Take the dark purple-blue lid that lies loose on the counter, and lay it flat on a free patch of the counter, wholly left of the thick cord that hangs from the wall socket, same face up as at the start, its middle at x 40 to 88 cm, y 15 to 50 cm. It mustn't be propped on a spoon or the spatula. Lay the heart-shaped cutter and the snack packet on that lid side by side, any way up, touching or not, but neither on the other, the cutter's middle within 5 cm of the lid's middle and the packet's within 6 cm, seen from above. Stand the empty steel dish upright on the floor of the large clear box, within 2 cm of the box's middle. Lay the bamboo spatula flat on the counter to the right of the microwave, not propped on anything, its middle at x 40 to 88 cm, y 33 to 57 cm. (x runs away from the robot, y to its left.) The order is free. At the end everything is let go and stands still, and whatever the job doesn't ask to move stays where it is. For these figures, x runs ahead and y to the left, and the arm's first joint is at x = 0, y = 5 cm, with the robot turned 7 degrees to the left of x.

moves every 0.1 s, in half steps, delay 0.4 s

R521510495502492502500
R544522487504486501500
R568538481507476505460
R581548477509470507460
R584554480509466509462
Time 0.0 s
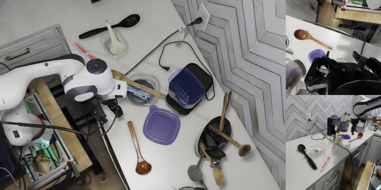C572 R464802326504598482433516572087e347714307

R587558484509464509472
R587560486509464509482
R585560486509464509492
R585562484509464507500
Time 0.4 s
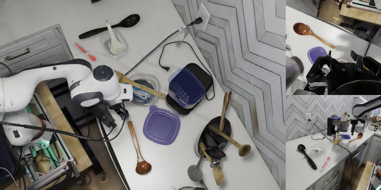C572 R472807323505599485426514565070e353714309

R586562482509462507500
R582560483509464507500
R563542488507472505500
R557536489507476503500
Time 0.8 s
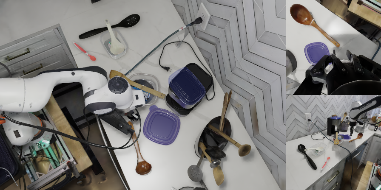C572 R483815321504599490415508552046e366713312

R551530492507478503500
R547526492507480503500
R543524491504482501500
R537522490504486501500
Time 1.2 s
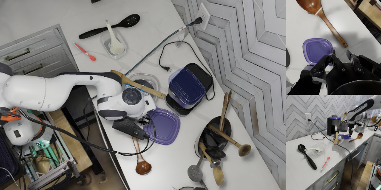C572 R492824318502600495408503539046e378715317

R527516492504490499500
R523512492504492499500
R521510493504492499500
R521510493504490501500
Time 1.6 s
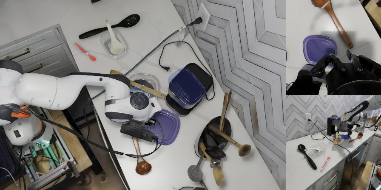C572 R498828317500600497405501530046e385717320

R523512492504490501500
R523514492504490501500
R519510493502494502500
R514506496
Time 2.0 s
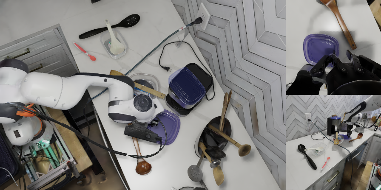C572 R500830317500600498404501527046e389718322

R510502496
R506500499
hold
hold
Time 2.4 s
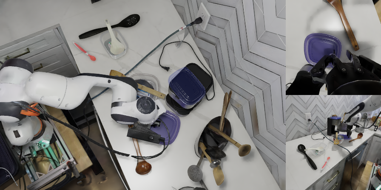C572 R502832316500600499403500524046e391719323

hold
hold
hold
hold
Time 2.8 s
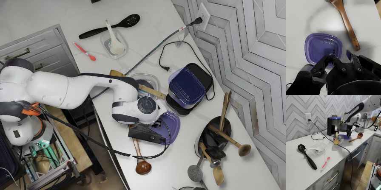C572 R503832316500600499403500523046e392720323

hold
hold
hold
R498514502
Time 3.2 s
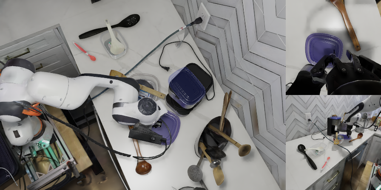C572 R504832315500600499403500523046e392720323

R496524503
R496534503
R498536502502500498500
R500528502
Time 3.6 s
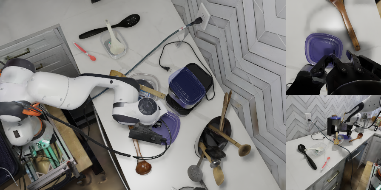C572 R503832315499600500403499523046e393720323

R500524502
R500522500
R498524500
R498526500
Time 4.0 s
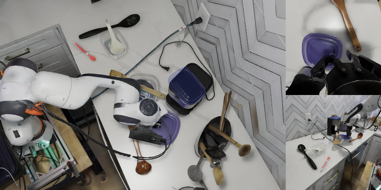C572 R503835316497600500403498523046e394721324

R498526502
R498520502
R498514502
R498508502
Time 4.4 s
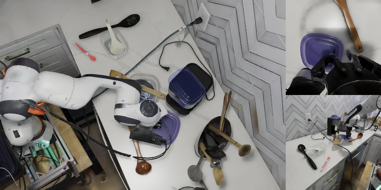C572 R503838316497600500403497523046e396721324

R498506502
R494504503
R492504501
R490504502
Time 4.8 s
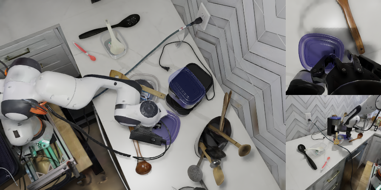C572 R503840316498600500403498523046e397722325

R490504502
R490504502500500502460
R492502501500500502460
R492504501501500504460
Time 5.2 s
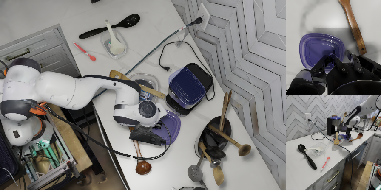C572 R504840316500600500403500523046e396722324

R492506499499500504467
R496508499499500504476
R496508499499500504480
R496508499499500504480
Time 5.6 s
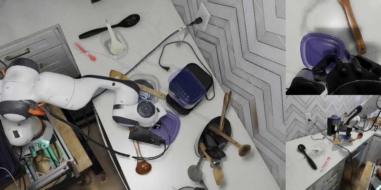C572 R504840316501600501403501523029e395721324

R496508499499500504480
R496508499
R496508499
R496508499
R496508499
R496508499
R496508499
R496508499
R496508499
R496508499
R496508499
R496508499
R496508499
R492490485
R487474470
R478432453499504504490
R472392440498506502490
R459354458498508500490
R447328484498510498490
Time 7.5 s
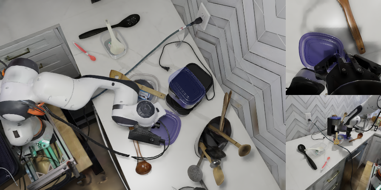C572 R503840316501600501403501523020e394721323

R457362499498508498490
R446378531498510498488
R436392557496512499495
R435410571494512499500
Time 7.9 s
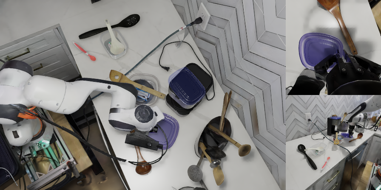C572 R499830310499600501403499524016e389718320

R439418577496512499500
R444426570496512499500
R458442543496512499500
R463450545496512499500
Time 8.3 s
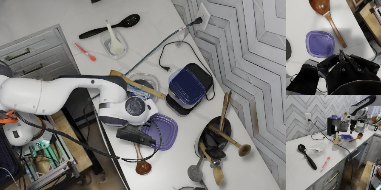C572 R491813315499600503404499527000e376714315

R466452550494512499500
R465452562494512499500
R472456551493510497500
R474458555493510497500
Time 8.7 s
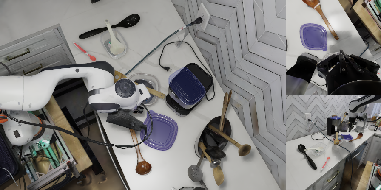C572 R484805328499600503404498529000e366713313

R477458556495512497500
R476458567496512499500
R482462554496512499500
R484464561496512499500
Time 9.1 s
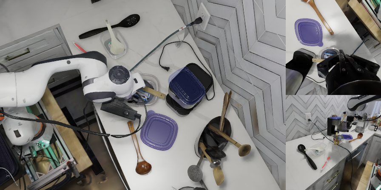C572 R479801338499600503405498532000e362713312

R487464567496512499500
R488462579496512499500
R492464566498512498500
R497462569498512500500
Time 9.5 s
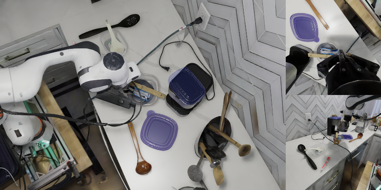C572 R475798349500600502406499534000e360713312

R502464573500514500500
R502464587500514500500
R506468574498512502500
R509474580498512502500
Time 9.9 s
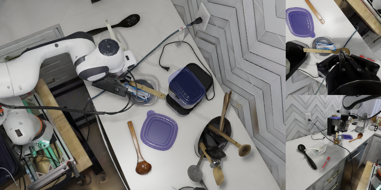C572 R471797360501600501407500536000e360713313

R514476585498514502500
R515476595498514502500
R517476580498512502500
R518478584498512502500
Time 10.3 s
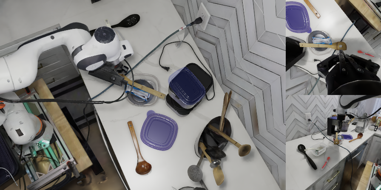C572 R469795370502600501408501538000e360713315

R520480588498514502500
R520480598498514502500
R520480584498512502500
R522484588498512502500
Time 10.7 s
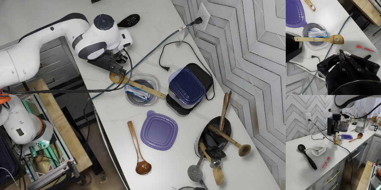C572 R468794382502600501409501540000e364713319

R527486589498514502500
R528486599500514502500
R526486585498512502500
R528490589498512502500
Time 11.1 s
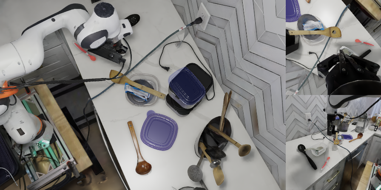C572 R468794394502600501410501543000e369714324

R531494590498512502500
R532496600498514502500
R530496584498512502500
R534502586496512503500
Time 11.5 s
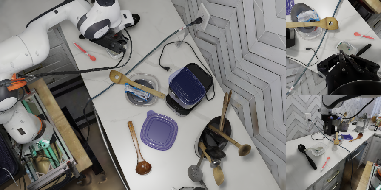C572 R469795406502600502411501545000e374715329

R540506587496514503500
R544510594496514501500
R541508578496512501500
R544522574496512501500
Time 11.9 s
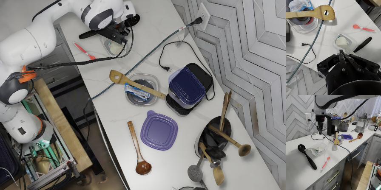C572 R471796418502600502412500547000e380718336

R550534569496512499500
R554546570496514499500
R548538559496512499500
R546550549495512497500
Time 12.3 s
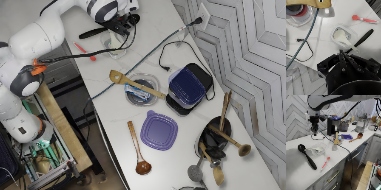C572 R473800429501600503413499550000e387722343

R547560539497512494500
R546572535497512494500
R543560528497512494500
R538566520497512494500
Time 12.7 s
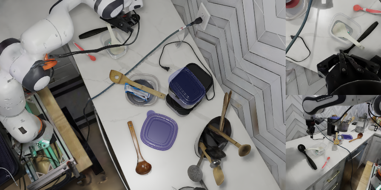C572 R477807437499600502415498552000e393728349

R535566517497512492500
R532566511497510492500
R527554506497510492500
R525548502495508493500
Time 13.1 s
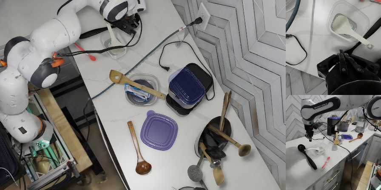C572 R480818441498600502416497554000e398732354

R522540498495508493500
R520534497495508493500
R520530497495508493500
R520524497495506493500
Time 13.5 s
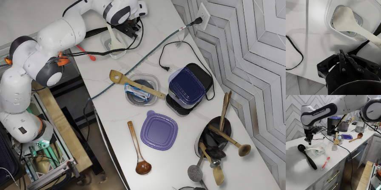C572 R482828442498600503417497556000e400735356

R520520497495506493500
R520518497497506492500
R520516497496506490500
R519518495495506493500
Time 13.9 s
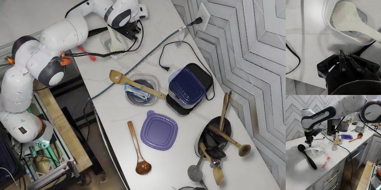C572 R482834443498600503418497557000e402737357

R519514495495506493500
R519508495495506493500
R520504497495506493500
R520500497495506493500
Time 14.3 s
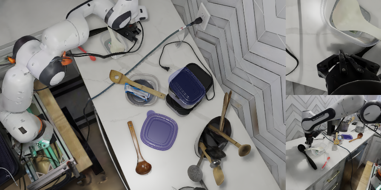C572 R482837443498600503418497557000e402738358

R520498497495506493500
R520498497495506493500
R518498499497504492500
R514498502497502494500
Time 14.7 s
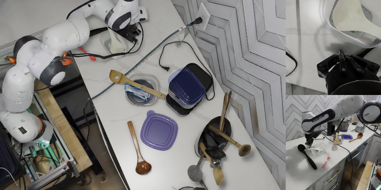C572 R482838443498600503418497557000e402738358

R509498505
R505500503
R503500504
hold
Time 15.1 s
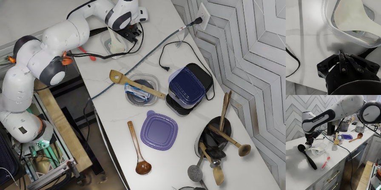C572 R484838442500600501419500559000e402738358

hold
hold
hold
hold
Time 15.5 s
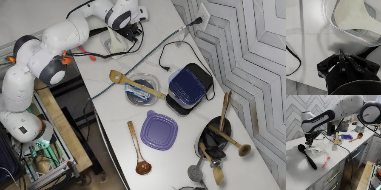C572 R484838442502600501419501559000e402739359

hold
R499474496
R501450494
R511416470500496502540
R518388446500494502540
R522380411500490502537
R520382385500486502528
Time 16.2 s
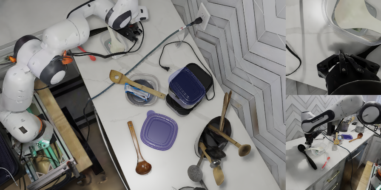C572 R485837443502600501419501559000e402739359

R511406381501486504519
R498430385501488504509
R485450393501488506500
R475472423501490506500
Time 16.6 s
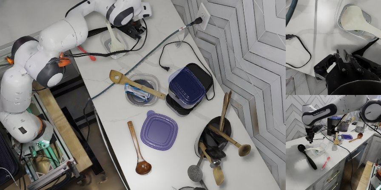C572 R490824437503600500419502558026e401735355

R471476424503490506500
R470476418503490506500
R473472405503488506500
R471476422505490505500
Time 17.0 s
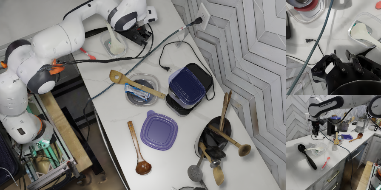C572 R495812421504600499417503555040e398729347

R471478420505490505500
R466480416505490507500
R467480406507490507500
R468484426507490505500
